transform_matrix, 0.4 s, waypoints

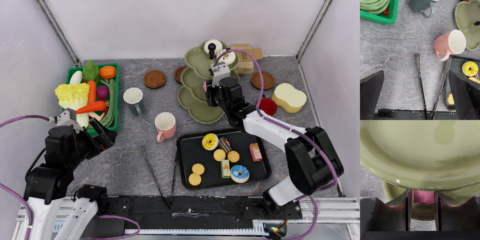R 405 -103 172, 86 32 -39, 35 -94 0, 27. L 176 267 230, 83 -8 -55, 22 -87 45, 92. Camera -167 -26 940, 50 5 -86, 2 -100 -5
right matrix: 0.362 0.349 0.864 0.405 0.131 -0.937 0.324 -0.103 0.923 -0.004 -0.385 0.172; gripper: 0.027
left matrix: 0.512 0.218 0.831 0.176 0.492 -0.867 -0.075 0.267 0.704 0.447 -0.552 0.230; gripper: 0.092

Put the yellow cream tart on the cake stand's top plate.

right matrix: 0.370 0.349 0.861 0.403 0.131 -0.937 0.323 -0.105 0.920 -0.007 -0.393 0.167; gripper: 0.046
left matrix: 0.511 0.218 0.831 0.176 0.491 -0.868 -0.075 0.267 0.705 0.447 -0.551 0.230
